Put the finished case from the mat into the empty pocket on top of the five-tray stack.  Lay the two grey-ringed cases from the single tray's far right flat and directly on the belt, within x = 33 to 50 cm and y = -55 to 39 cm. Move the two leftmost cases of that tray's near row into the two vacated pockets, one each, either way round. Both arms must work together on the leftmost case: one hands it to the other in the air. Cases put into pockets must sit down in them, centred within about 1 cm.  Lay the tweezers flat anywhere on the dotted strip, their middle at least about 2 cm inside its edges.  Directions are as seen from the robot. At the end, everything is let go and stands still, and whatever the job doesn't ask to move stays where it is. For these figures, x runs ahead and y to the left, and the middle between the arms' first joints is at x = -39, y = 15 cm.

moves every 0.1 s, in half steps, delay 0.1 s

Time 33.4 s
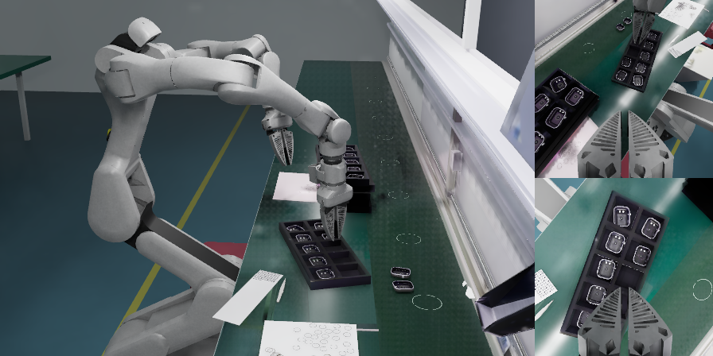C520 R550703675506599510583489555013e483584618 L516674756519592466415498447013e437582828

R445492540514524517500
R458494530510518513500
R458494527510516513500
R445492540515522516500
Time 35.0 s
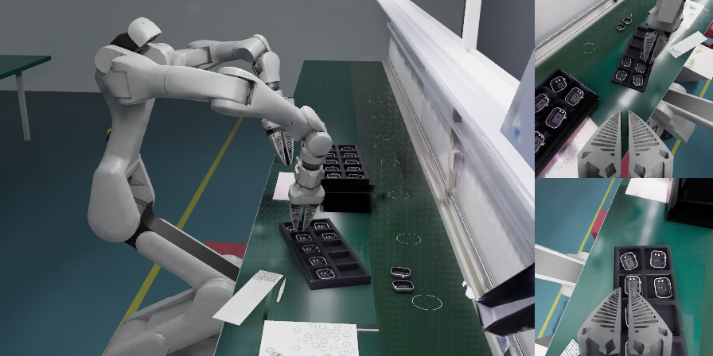C520 R526704693490594532598504521013e479590611 L516674756519592466415498447013e437582828

R499508510
R498508509
R499502507
R500498506
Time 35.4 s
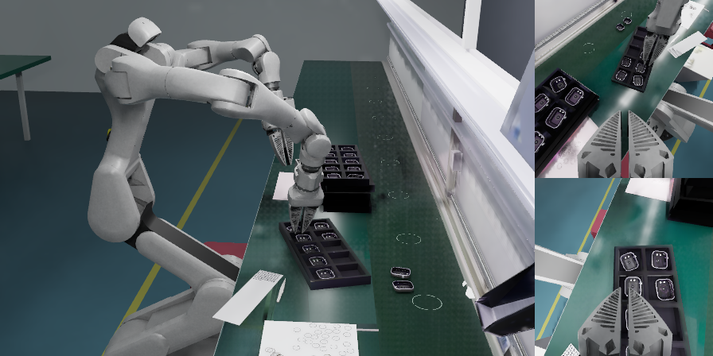C520 R525706694489594532598504521013e479591612 L516674756519592466415498447013e437582828

R502496504
R502496504
R502498504
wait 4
R499514507502500501500
R497528513502498501500
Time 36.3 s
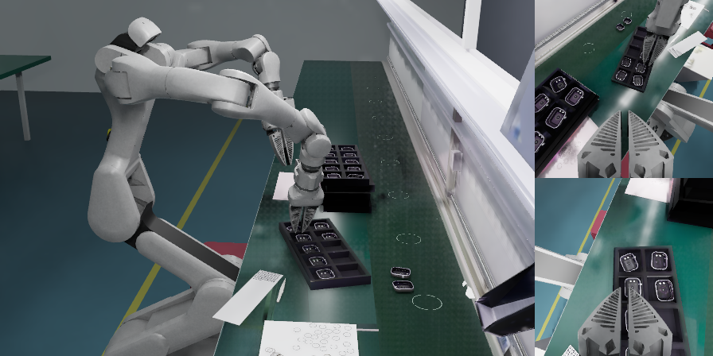C520 R526707694489594532598504521013e479592612 L516674756519592466415498447013e437582828

R493534515
R494532513
R496524507
R497516503
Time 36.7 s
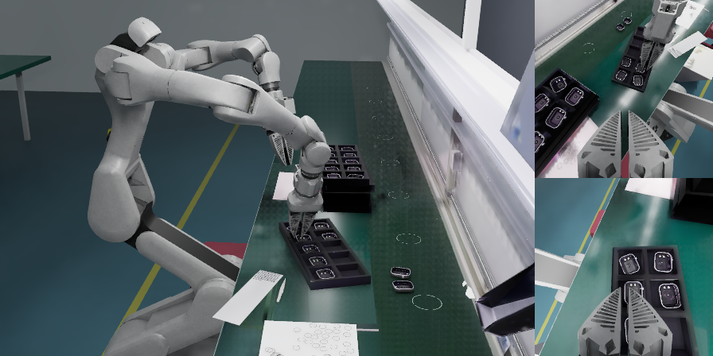C520 R525712697489594533598504521013e480595614 L516674756519592466415498447013e437582828

R500510500
R500508500
R501508498500498500495
R500508497500498500495
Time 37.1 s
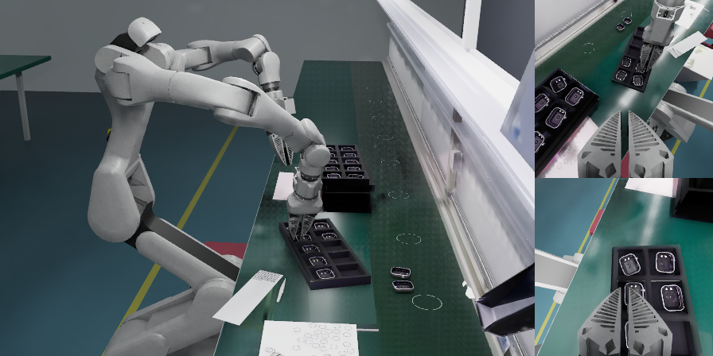C520 R525713698489594533598504521011e480597615 L516674756519592466415498447013e437582828

R497508497
R497508497
R497506497497498500495
R497504497497498500495
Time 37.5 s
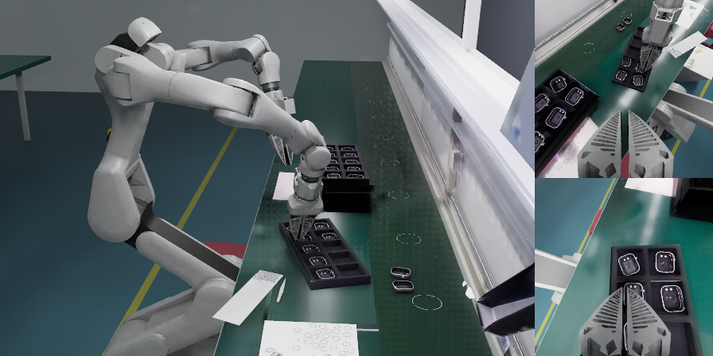C520 R525714698489594533598504522003e480597615 L516674756519592466415498447013e437582828

R497502495
R497502495
R497502495
R497494495500498500507
R498486496
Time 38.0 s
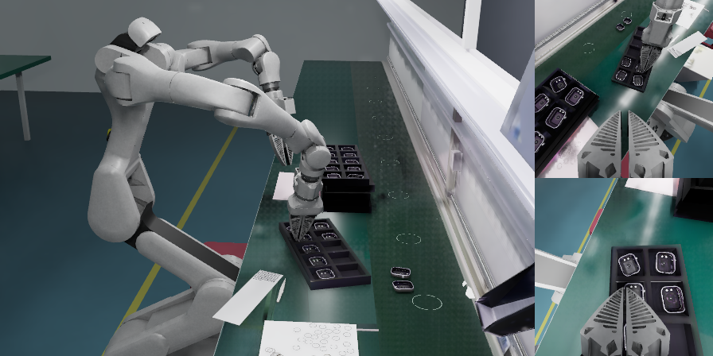C520 R525714698488594533597504522002e480597616 L516674756519592466415498447013e437582828

R501464496
R503446497
R504460498
R506480500e497500495
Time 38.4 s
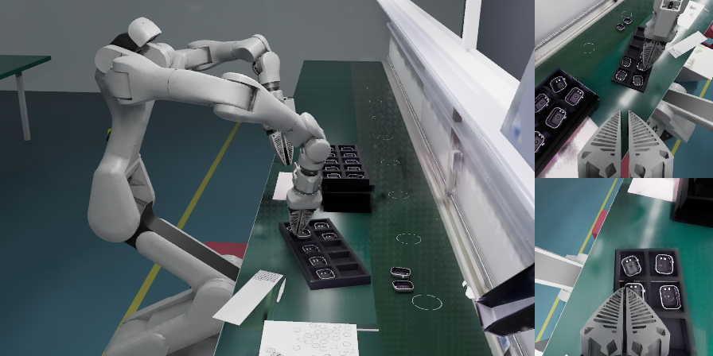C520 R524708697488594532597505523002e480594614 L516674756519592466415498447013e437582828

R502494501e497508497
hold
hold
hold
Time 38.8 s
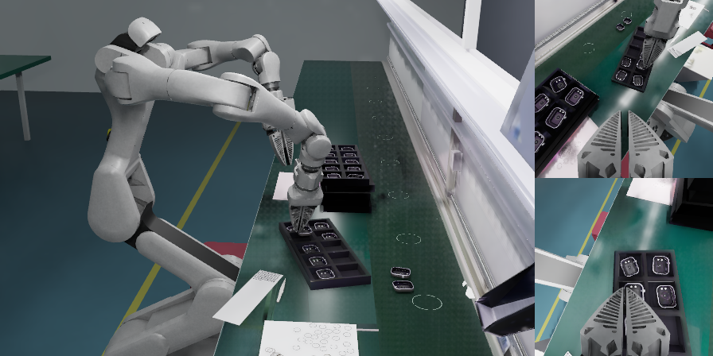C520 R525707697488594533597504523002e479594613 L516674756519592466415498447013e438583828

hold
R510496488500516500500 L503512484
R522492477500532500500 L508524470
R532490469500538500500 L524512460
R534490469500538500500 L529504457498500493500
R533490470498538499500 L519510453
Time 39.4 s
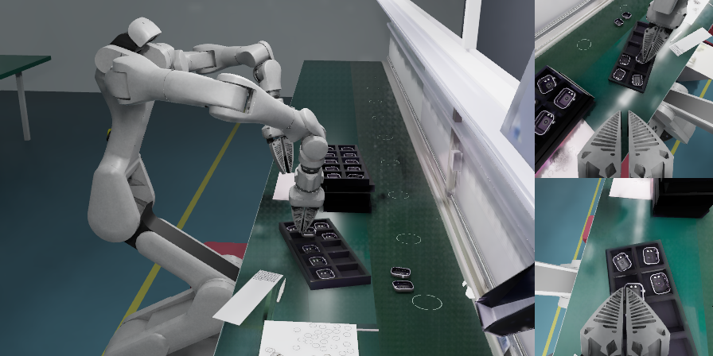C520 R530705692496594535600505499002e477594609 L517682750518593467415498447013e444586827

R529492469498538499500 L518514457
R527494468500538500500e483518477 L518514457
R529494467500538500500e483522480 L518516457
R523498464499538502500 L519516459
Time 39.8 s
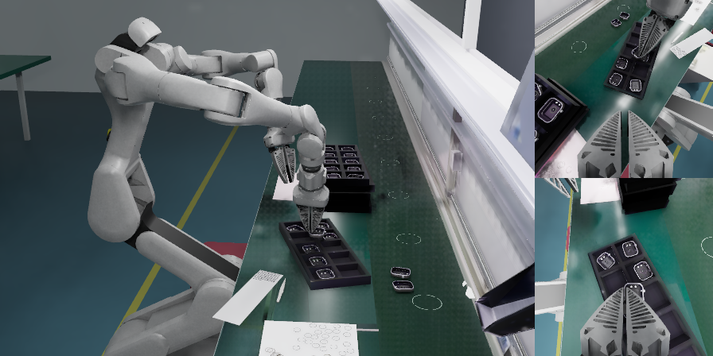C520 R535703688505594535597504476002e475595606 L518686743518593467415498447013e450591825

R524498465499538502500 L515520458
R527496465500538500500 L512522458
R527496465500538500500 L511522457
R526496464499538502500 L509524458
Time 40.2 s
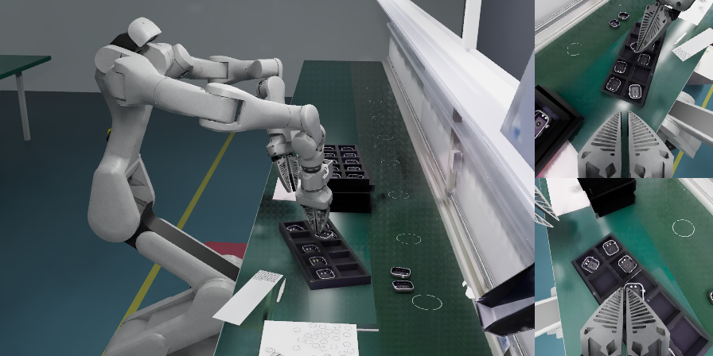C520 R541701681513594532587504451002e473598603 L521692736519592467415499447013e458596822

R527496465499538502500 L509524458
R528496464499538502500 L508526457e534512479
R528498464499538502500 L506526456e534506479
R528500464498538499500 L518514460
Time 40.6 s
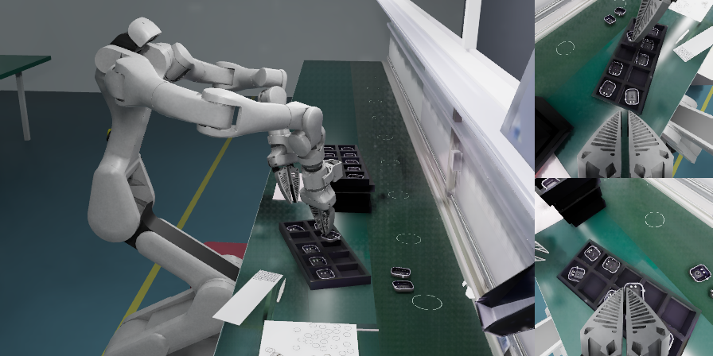C520 R547699675522594527569505428002e471601602 L522699727519593467415498447013e464600817

R527500465498538499500 L516516463
R529502467500538500500 L508520472
R530502468500534500500 L509518484e515488492
R521502478500522500500 L508512494e513474498
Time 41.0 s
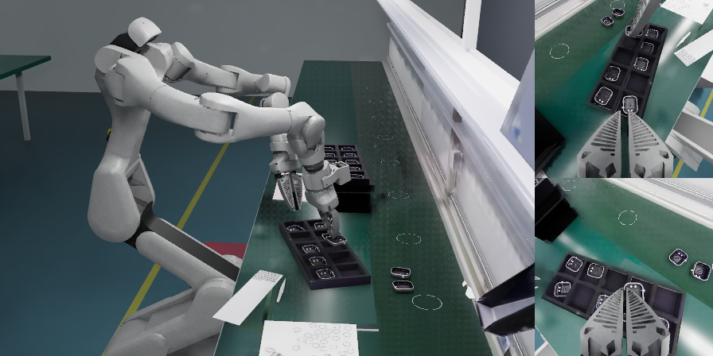C520 R551700669527594521551505414002e470603602 L522703722518592466415497448013e468602814

R515508486500514500500 L523498498
R512514489500514500500 L514502496
R511514493500512500500e496522505 L507510495
R505514497500506500500e496520505 L505510497e510482498
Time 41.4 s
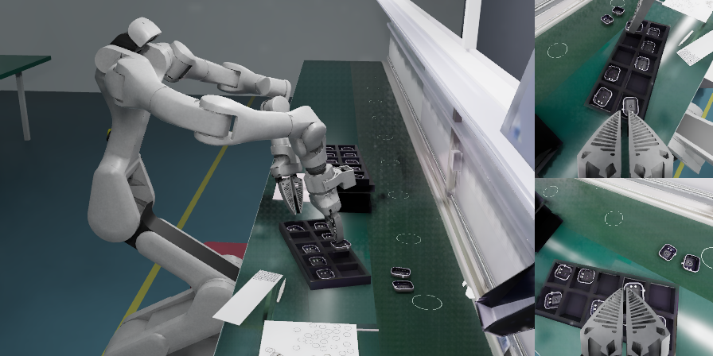C520 R554701666529594518541505409002e470605602 L524704721519592466415498447013e470600813

R497518497 L504508498e508476499
R498516496 L518492500
R500514500 L510496498
R502514501 L501502498
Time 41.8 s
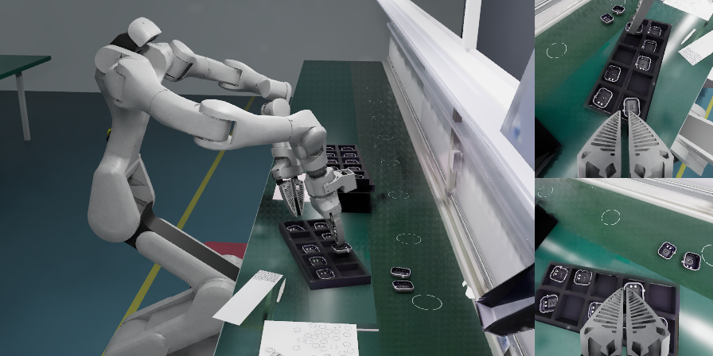C520 R555703665529594517540505408002e469607603 L525706721519592467415499447013e472598813

R500512500 L503504497
R500508500 L503502497e506486500
R500506500 Le506484500
R500504500 L511492499
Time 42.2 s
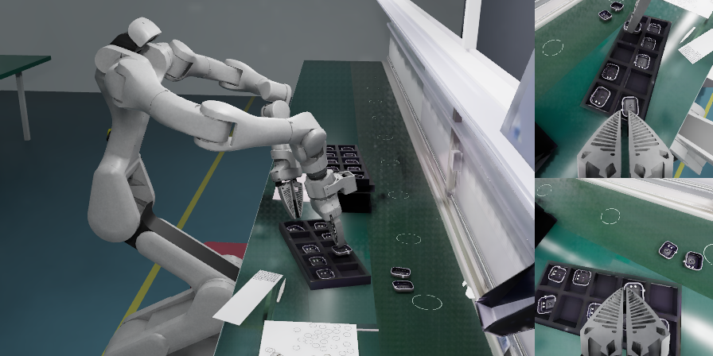C520 R555705665530594518540505408002e469608603 L525707721519592467415498448013e472597812

R498504499 L503496500
hold
hold
hold
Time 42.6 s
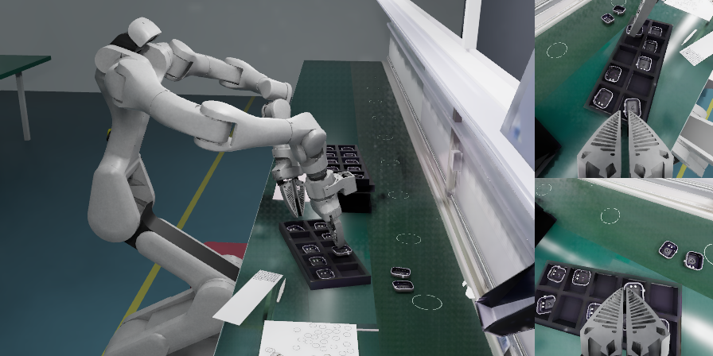C520 R555705665529594517539505408002e469608603 L525706721520592466415499447013e472596812

hold
hold
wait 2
R503510503 L506514492
R506520502500502500500 L510528485500496500500
